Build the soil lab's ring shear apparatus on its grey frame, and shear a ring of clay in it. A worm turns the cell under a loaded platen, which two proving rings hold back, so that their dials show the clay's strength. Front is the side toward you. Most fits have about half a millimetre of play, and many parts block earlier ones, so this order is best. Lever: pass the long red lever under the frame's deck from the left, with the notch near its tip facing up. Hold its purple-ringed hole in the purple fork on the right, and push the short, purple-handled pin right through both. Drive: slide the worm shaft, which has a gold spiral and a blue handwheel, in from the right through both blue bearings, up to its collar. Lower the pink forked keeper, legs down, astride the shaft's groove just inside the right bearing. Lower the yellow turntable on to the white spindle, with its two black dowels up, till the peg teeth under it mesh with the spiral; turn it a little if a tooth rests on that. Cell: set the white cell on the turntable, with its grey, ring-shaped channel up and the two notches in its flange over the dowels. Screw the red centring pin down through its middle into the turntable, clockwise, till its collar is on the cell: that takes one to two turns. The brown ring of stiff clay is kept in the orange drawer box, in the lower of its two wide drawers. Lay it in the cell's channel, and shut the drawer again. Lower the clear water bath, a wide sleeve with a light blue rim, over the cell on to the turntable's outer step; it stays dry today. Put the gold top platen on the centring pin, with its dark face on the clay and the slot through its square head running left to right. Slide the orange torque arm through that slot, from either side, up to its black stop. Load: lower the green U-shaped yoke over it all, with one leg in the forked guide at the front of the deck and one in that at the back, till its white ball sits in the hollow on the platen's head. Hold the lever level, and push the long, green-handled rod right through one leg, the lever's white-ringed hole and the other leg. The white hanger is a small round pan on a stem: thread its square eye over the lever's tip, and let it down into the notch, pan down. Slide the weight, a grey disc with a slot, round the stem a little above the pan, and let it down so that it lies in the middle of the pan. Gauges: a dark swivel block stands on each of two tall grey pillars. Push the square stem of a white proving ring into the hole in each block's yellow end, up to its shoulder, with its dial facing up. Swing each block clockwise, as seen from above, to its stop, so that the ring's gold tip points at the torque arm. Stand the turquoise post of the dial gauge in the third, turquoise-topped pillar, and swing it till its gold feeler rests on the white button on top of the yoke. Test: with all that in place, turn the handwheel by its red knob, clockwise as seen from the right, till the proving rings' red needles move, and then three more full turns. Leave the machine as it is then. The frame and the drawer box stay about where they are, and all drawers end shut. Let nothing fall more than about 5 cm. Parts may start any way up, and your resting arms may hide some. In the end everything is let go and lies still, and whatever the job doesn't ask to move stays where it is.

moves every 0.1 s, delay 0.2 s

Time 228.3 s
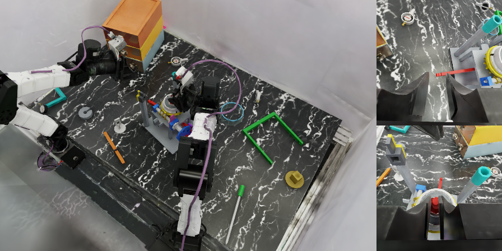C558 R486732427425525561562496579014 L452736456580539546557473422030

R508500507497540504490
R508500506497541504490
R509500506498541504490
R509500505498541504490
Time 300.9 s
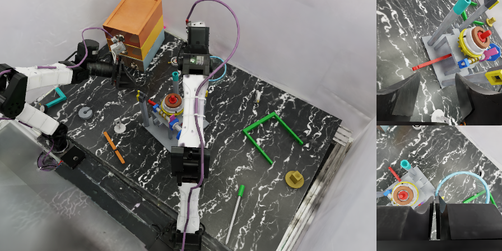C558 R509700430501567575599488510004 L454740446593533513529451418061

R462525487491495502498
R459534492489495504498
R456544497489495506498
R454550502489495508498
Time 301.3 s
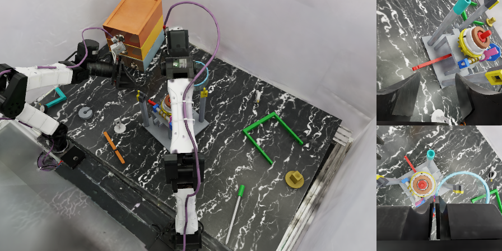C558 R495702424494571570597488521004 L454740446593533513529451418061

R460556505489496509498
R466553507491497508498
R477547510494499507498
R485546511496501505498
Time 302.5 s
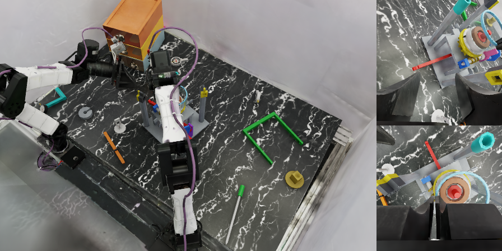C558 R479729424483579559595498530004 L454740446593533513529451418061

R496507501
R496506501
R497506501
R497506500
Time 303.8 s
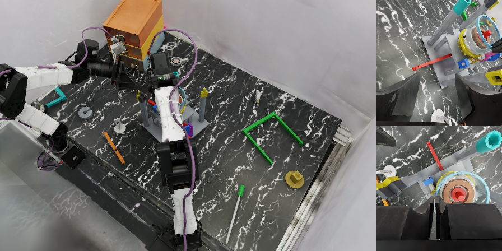C558 R478731424482579558596501529004 L454740446593533513529451418061

R501498500
R501498500
R500498500
R501498500
R500498500
R500498500
R500498500
hold
R500499500499500501498
R500500500
R499501500
hold
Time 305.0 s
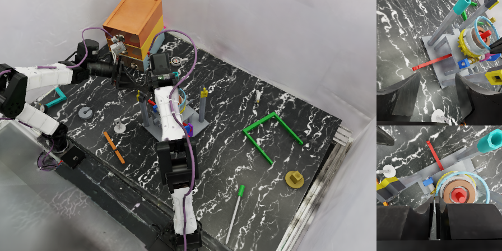C558 R478732424482580558596501529004 L454740446593533513529451418061

hold
hold
hold
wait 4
R500498500
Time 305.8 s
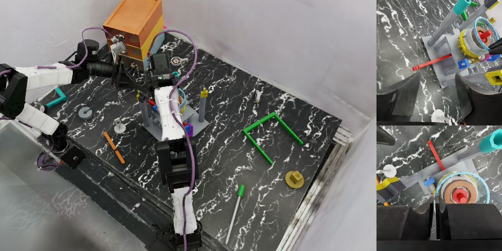C558 R477733424481580557596502529004 L454740446593533513529451418061

R500497500
R500498500
hold
hold
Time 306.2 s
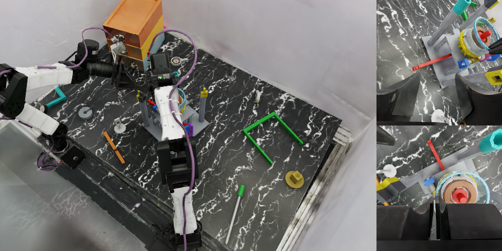C558 R477732424481580557596502529004 L454740446593533513529451418061

R500500500
R500501500500500501498
R501501500
R501502500
R500503500
R500504500
R500505500
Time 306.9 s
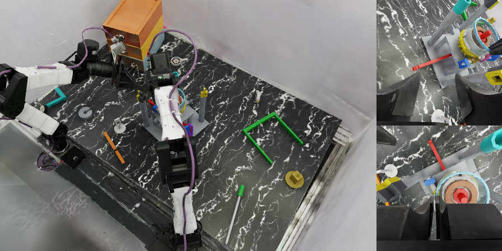C558 R477732424480580557596503529004 L454740446593533513529451418061

R500505500
R500506500
R500507500
R500508500
R500508500
R500509500
R501509500
R501509500
R500508500
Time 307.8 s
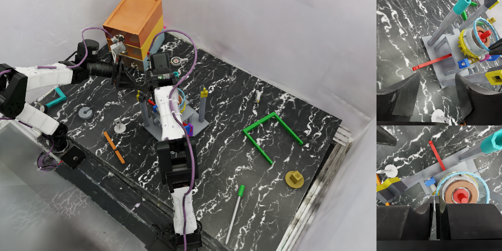C558 R477733424480580557596503529004 L454740446593533513529451418061

R501508500
R500506500
R501505499
R501502499
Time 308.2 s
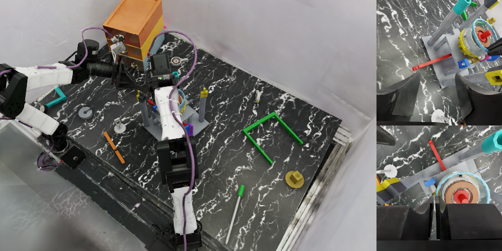C558 R477734424480580557596503529004 L454740446593533513529451418061

R500500498
R501498498
R501498498
R501498498
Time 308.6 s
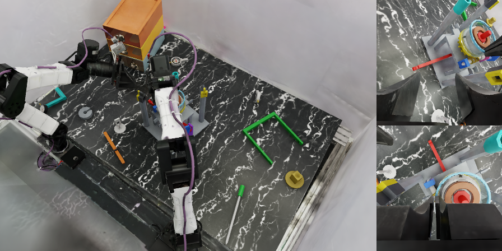C558 R477735425480580557596503529004 L454740446593533513529451418061

R501498498
R501498498
R500498498
R501498498
R501498498
R501498498
R502498497
R503499497
R503498497
R502499497
R502500498
R502500498
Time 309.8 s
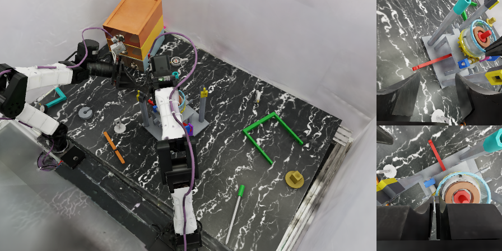C558 R477735424480580557596503529004 L454740446593533513529451418061

R502500498
R502500498
R502500498
R502500498
R502500498
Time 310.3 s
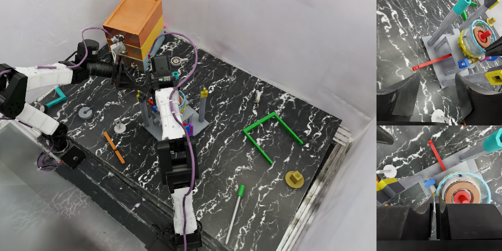C558 R477735424480580557595503530004 L454740446593533513529451418061

R502500498
R502500499
R502500499
R502500499
R502500499
R502500499
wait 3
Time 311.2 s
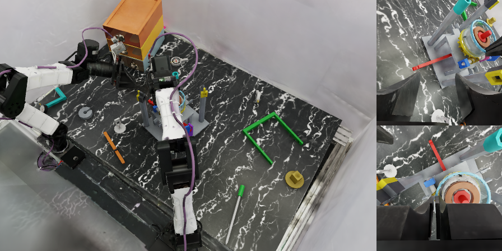C558 R477735424479580557595503530004 L454740446593533513529451418061

hold
hold
R501500499499501501498
hold
hold
R501500499500501502498
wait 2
R501502500501501502498
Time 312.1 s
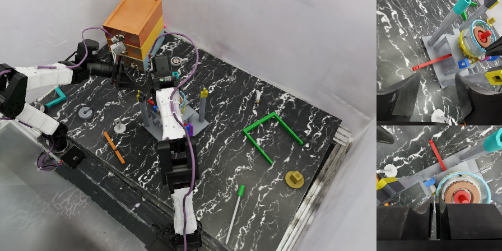C558 R477735424478579557595504530004 L454740446593533513529451418061

R500503500
R500503501501501502498
R500503501501501502498
R500503501
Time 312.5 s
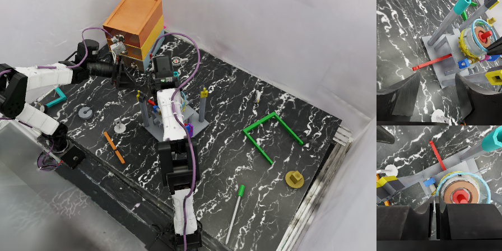C558 R478734424478579558595505530004 L454740446593533513529451418061

R500503501
R500503501
R500503501500500501514
R500503501500500501508
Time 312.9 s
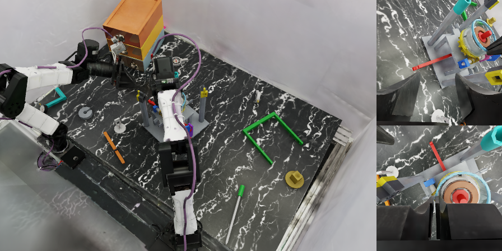C558 R478734424477578559595506529004 L454740446593533513529451418061

R499502501500500501507
R497496506503499501500
R495494508504499501500
R495494508504499500500
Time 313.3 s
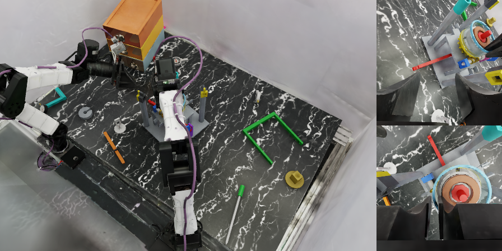C558 R479736422478580556596508527012 L454740446593533513529451418061

R496494508504499500500
R496494508504499500500
R496494507504499500500
R497495506504499500500
R498495505
R499496504
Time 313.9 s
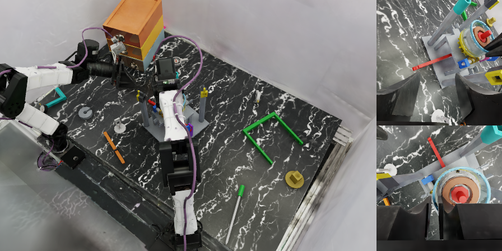C558 R479736423478579557596507527012 L454740446593533513529451418061

R500498502
hold
hold
hold
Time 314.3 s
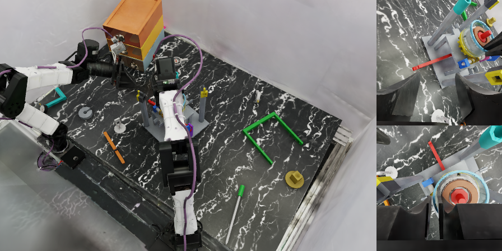C558 R479735424477578559596507528012 L454740446593533513529451418061

hold
R502489497
R504478494
R507471492499500500500
R510469488498501500500
R516480483497502500500
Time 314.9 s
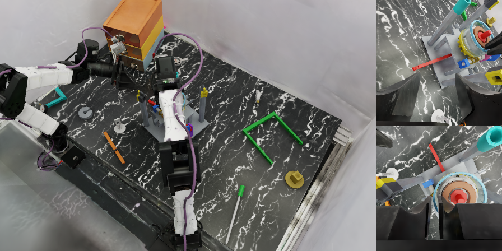C558 R479732425477576560596507528012 L454740446593533513529451418061

R524491480496504499500
R537503478495508499505
R546512477495510499505
R541520478494509499500
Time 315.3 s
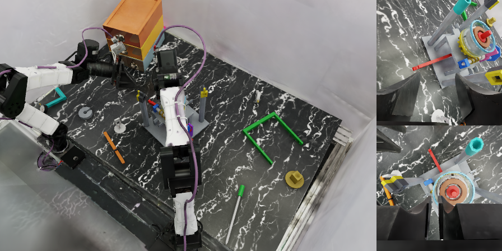C558 R481723424478574563596506526012 L454740446593533513529451418061

R541521481496510499507
R540520484498510499506
R545520483499512499505
R539515487499510500500
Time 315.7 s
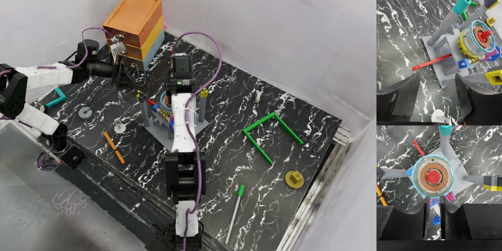C558 R494726419484576563598507517019 L454740446593533513529451418061

R539515487500511499506
R538517486501511499506
R543522481500512499500
R538519484500511500500
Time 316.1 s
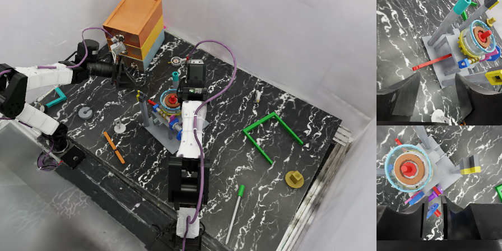C558 R505728415492575566600506506025 L454740446593533513529451418061

R539517485501512500506
R538518485501512499506
R541522481501513500500
R536519483500512500500
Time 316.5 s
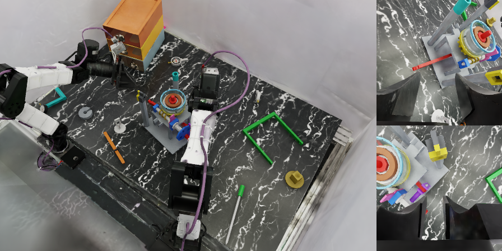C558 R517732411500574568600505495030 L454740446593533513529451418061

R536519483501512500506
R536519482501512499506
R540522479501514500505
R536520481500512500500
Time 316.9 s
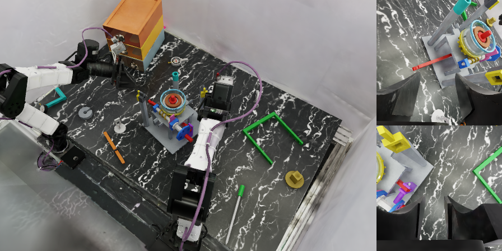C558 R528736407508572569599504484036 L454740446593533513529451418061

R536520481501513500507
R536520480502513499506
R540522476502514499505
R534519479502513500500
